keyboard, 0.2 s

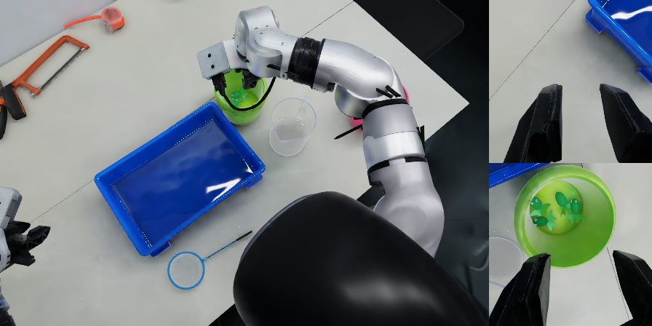R -1 568 376, -11 97 20, -28 -22 93, 50. L -337 537 67, 4 89 45, 98 5 -18, 31. Camera 726, 0 95 31, 100 0 0

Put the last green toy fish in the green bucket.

esc
